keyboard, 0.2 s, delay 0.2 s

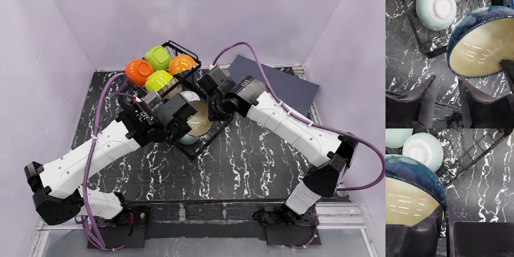R 57 610 409, -15 83 54, 99 11 11, 5. L -52 595 345, 5 79 61, 77 -42 48, 29. Camera 850, -2 86 51, 100 2 0

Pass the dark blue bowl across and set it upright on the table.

R> x5
